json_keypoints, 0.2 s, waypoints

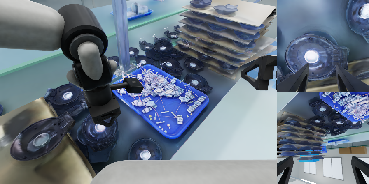R 324 -243 262, 77 4 -63, -3 100 4, 89. L 286 149 133, 1 -1 -100, -89 -45 0, 42. Base. Camera 64 60 466, 70 -1 -72, 0 -100 0
{"right": {"points": [230.8, -248.8, 337.7, 325.2, -297.9, 259.9, 322.1, -189.0, 263.8]}, "left": {"points": [285.0, 150.0, 252.6, 258.4, 134.9, 132.6, 313.4, 162.5, 132.7]}, "base": [0.0, 0.0, 0.000]}

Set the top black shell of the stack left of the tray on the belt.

{"left": {"points": [289.8, 159.6, 254.5, 263.6, 143.7, 134.3, 318.5, 174.1, 134.7]}}
